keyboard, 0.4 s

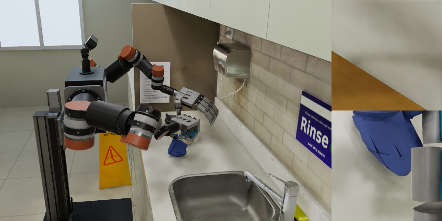R 61 737 1597, -18 98 10, -90 -13 -41, 0, tips -100 -77 127, -86 -91 120, -50 -87 90, -26 -103 87. L 153 723 1840, 13 92 37, 99 -11 -8, 144, tips -104 36 147, -158 206 126, -126 220 127, -95 235 127. Camera 840, 0 34 94, 100 0 0

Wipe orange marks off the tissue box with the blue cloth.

R> d3 r9 s5 k1 l1
